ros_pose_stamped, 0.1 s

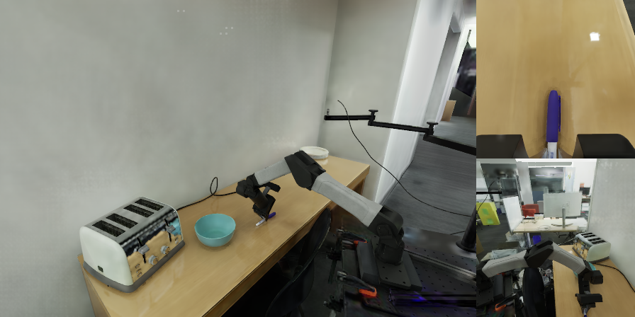R 435 -275 14, -26 -59 -76, -91 42 -1, 14. Camera 224 675 673, 32 -88 -34, -94 -34 0
pose: {position: {x: 0.4346, y: -0.2752, z: 0.0137}, orientation: {x: 0.506, y: -0.791, z: 0.191, w: 0.286}}
gripper: {position: 0.0136}

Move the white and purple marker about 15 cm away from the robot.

pose: {position: {x: 0.4347, y: -0.2752, z: 0.0136}, orientation: {x: 0.505, y: -0.791, z: 0.192, w: 0.287}}
gripper: {position: 0.0000}
